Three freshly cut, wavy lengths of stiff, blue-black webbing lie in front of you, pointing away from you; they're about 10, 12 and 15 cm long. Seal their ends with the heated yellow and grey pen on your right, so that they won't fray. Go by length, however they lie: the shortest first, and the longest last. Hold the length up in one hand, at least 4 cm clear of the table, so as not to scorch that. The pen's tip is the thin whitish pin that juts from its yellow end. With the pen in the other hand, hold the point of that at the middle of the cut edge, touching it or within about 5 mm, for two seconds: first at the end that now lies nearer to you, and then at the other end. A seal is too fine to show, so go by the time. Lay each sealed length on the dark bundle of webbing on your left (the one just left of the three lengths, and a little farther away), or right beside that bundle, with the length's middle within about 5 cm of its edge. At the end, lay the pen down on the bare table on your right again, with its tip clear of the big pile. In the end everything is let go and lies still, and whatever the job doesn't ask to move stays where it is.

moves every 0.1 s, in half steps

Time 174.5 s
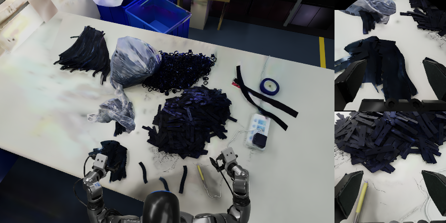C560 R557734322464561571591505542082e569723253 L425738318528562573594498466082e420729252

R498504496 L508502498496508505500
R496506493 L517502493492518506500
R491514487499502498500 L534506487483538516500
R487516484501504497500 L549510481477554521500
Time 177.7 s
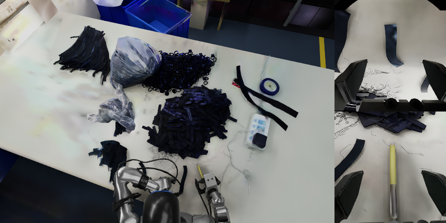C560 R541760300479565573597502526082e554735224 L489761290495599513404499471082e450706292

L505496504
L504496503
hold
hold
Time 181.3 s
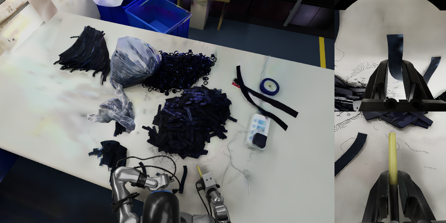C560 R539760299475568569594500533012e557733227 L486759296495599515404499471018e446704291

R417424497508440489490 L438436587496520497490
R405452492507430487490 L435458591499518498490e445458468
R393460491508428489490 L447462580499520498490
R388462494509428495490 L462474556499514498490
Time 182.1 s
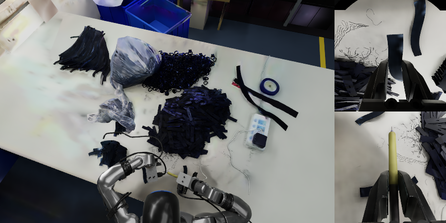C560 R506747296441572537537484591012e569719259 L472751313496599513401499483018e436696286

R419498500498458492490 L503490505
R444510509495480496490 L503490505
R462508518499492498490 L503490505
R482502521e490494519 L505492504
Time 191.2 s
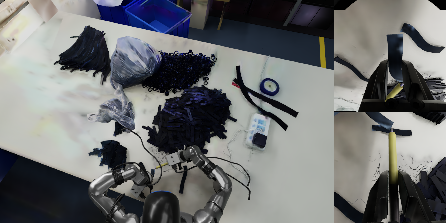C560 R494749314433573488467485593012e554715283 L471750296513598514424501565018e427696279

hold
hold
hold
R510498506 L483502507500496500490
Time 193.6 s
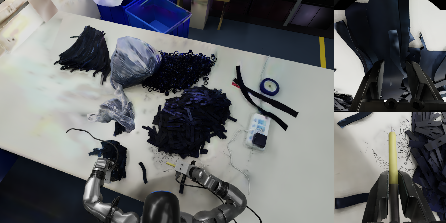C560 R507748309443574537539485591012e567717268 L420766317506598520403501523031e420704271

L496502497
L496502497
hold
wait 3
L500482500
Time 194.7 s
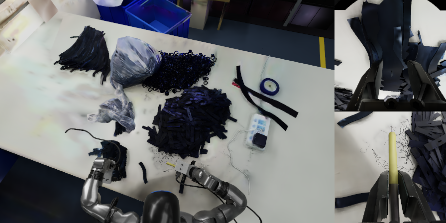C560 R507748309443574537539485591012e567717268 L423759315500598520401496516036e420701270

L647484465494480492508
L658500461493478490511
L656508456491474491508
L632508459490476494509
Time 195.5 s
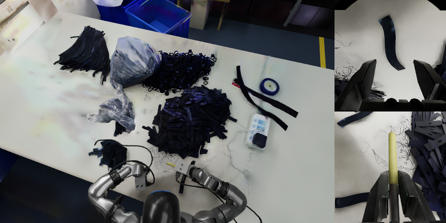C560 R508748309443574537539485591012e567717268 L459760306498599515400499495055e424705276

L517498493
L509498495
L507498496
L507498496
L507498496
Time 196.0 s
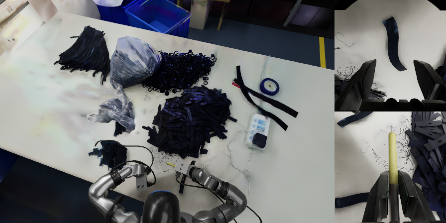C560 R508748309443574537539485591012e567717268 L461760305499599514400500493055e425705276

L507498496
L505498497
hold
hold
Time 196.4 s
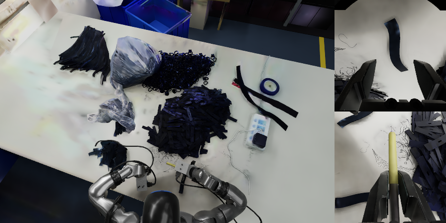C560 R508748309443574537539485591012e567717268 L461759305499599514400500494055e425706276

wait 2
L500514500498500501495
L500528500500500500495
L498548501501500502488
L494560501502498504490
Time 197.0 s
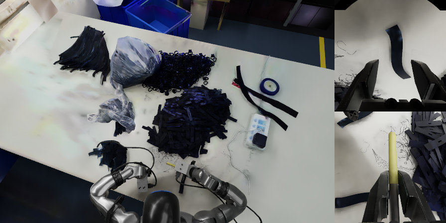C560 R508748309443574537539485591012e567717268 L462765304500599512400501494045e425708277

L495552503504500503491
L494538506
L495520507504500503460
L496510505501500502461
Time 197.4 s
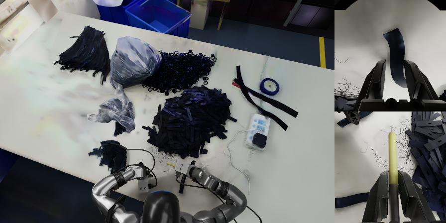C560 R508748309443574537539485591012e567717268 L462770305500599515400500495022e426711277

L496508497498500501475
L497508495498500501482
L497508495498500501482
L497508495498500501482
L495506496
L495502496
L495502496
L494502497
L495502498
L495502498
L495504498
L495504498
L495502498
L496502497
R494498492500496500490 L496482497
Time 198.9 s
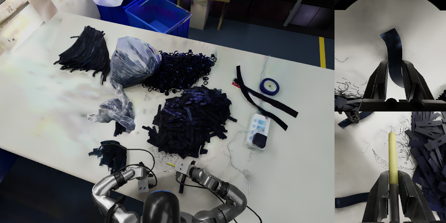C560 R508748309443574537539485591012e567717268 L461770305499599514400500494018e426710277

R490498485500494500490 L497462499
R478496462500486500490 L519424515500512500490
R467496447501480502490 L542398532501522497490
R456496438499478503490 L558408546499532498490
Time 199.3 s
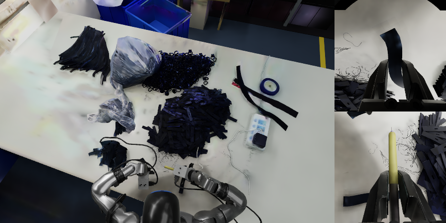C560 R504747304441573534533484593012e566718268 L465757308500599515400499502018e428705280

R451500438498478501490 L563432550497534499490
R453506462497484499490 L548460544497528499490
R459512486496490497490 L532470535499518498490
R469516501 L513482520502508499490
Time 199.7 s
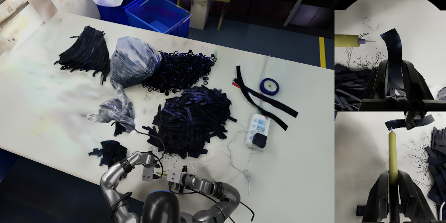C560 R496747299437572529525484596012e562721272 L473751315502599513402500518018e436702287

R481516503e486498521 L507488510
R491512500e497492511 L503492505
R494506497 L503492505
R494502494 L503492505
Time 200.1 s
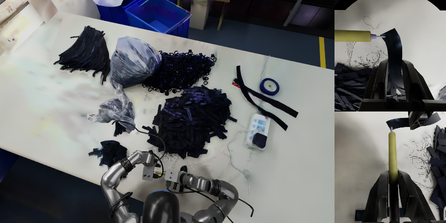C560 R495749299439574528525484596012e561720274 L474750315502599513402500518018e437702287

R495500496 L503492505
R495500496 L503492505
R498500496 L502494504
R498502496 L502496504
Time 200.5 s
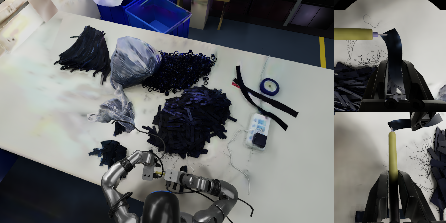C560 R494748299438573528525484596012e560720274 L474750315502599513402500519018e437702287

hold
hold
hold
hold
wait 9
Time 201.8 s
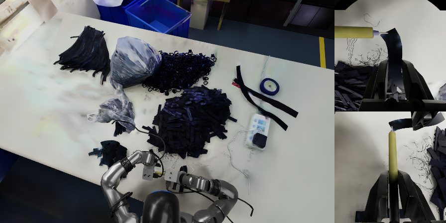C560 R494748299438574528525484596012e560720275 L474750316502599514402500519018e437701287

hold
hold
hold
hold
hold
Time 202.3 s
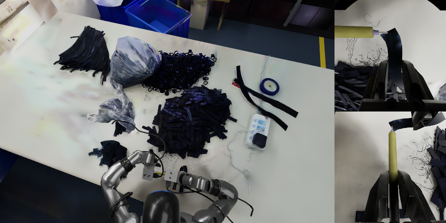C560 R494748299438574528525484596012e560720275 L474749316502599514402500519018e437701287

hold
hold
hold
hold
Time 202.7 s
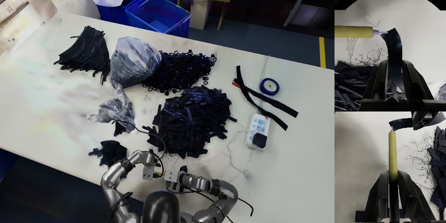C560 R494748299438574528525484596012e560720275 L474749316502599514402500519018e437701287

hold
hold
hold
hold
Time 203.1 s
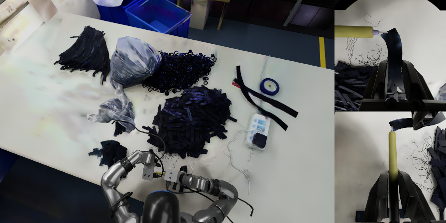C560 R494748299438574528525484596012e560720274 L474749316502599514402500519018e437701287

hold
hold
R514494493501494502490 L499502489500504500490
R527488483501488502490 L499502480500508500490
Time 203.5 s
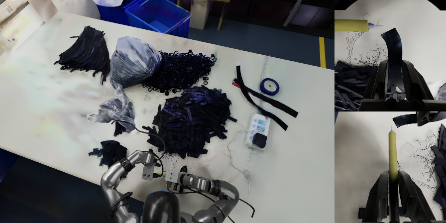C560 R495749298438575525523487596012e561720274 L474749316502599514402500519018e437701287

R540480499505478502490 L496502466502514499490
R536474517507470505490 L496506454502520499490
R530478540507468505490 L494508446502522499490
R520482551506466503490 L498510445501524497490
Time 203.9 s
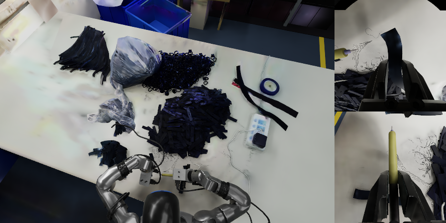C560 R503747300434574514507487599012e568712268 L472749309505599516404500529018e432701284

R504488559505466502490 L496508446499522498490
R494494562504468500490 L497508447500522500490
R486502559504468500490 L496508446500522500490
R489506560504470498490 L495510444502522499490
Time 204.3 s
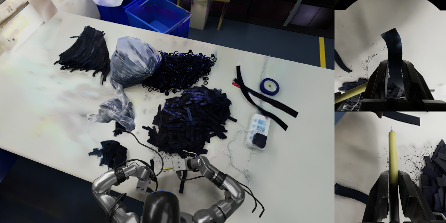C560 R501746309431573501487486598012e563712275 L472750300507598516409500541018e428701280

R490508562504470498490 L495510444502522499490
R488508563504470498490 L496508446502524499490
R481512537504474500490 L497508452500520500490
R473514514504478500490 L495508457497518499490
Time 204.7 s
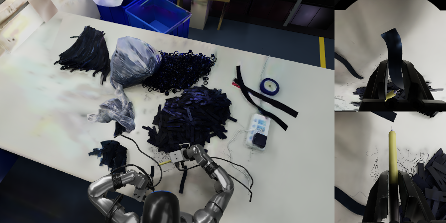C560 R497749317432573490471486595012e555714283 L471750293510598517414500551018e425701277

R473506492504486500490 L497510470497512499490
R473496487504492500490 L497508481498506501490
R485490492507498501490 L499508489
R490490498 L498508492
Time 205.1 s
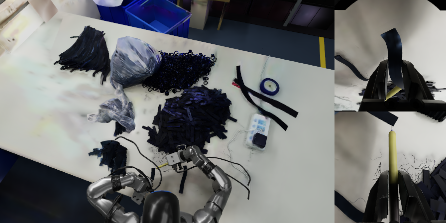C560 R494750314434574487467487593012e553715284 L471750291511598518416500555018e424701276

R495490503 L498508492
R497492504 L498508492
R497492504 L498506492
R498492505 L498504496
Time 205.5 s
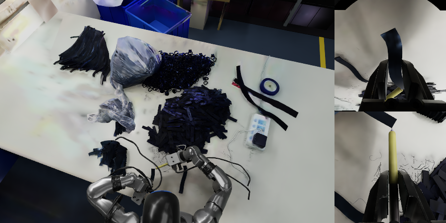C560 R494750314433573487467486593012e554715283 L471751290511598517416500555018e424701276

R497492504
R497492504
R497494504
R499496503
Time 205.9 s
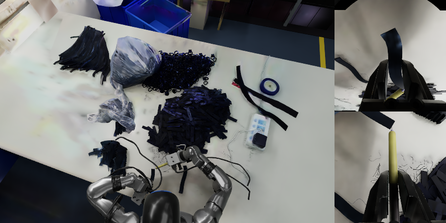C560 R494749314433573488467484593012e554715283 L471751290511598516416500555018e424702276

hold
hold
hold
hold
hold
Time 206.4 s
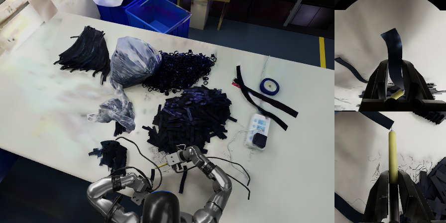C560 R494749314433573488467484593012e554715283 L471751290511598516416500555018e424702276

hold
hold
hold
hold
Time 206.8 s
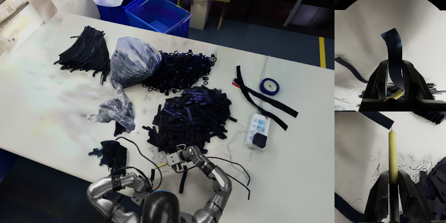C560 R494749314433573488467484593012e554715283 L471751290511598516416500555018e424702276

hold
hold
hold
hold
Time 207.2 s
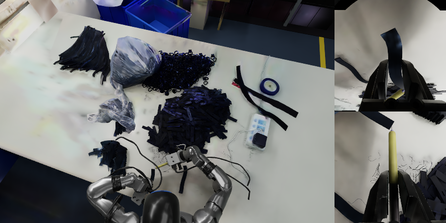C560 R494749314433573488467484593012e554715283 L471751290511598516416500555018e424702276

hold
hold
hold
hold
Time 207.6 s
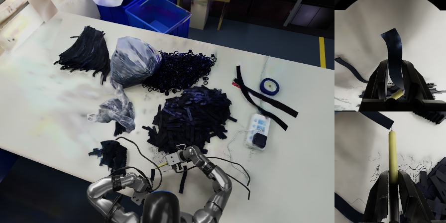C560 R494749314433573488467484593012e554715283 L471751290511598516416500555018e424702276

hold
hold
hold
hold
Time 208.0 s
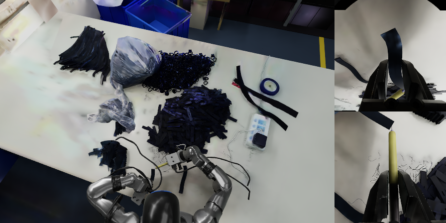C560 R494749314433573488467484593012e554715283 L471751290511598516416500555018e424702276

hold
hold
hold
R510498506 L484502508500496500490
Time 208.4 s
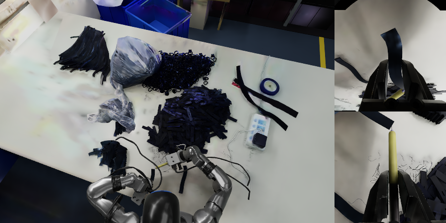C560 R494749314433573488466484593012e554715283 L471751290511598516416500555018e424701275

R521498514 L469502519500492500490
R552496522497510499490 L433504540502486499490
R576496528497522499490 L408504558505482497490
R596496524498540501490 L384506571506476499490
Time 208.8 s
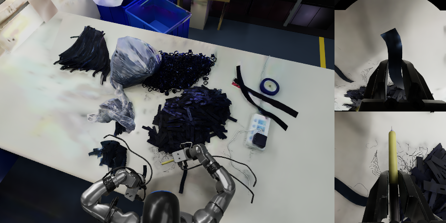C560 R504749319433574495474484595012e558713280 L459752296510598517411501547018e420700269

R598496514497552504490 L380504577508476498490
R599494511499558503490 L373504581508474498490
R592490512500558504490 L370502583509474500490
R589490514500554504490 L367504582508472502490
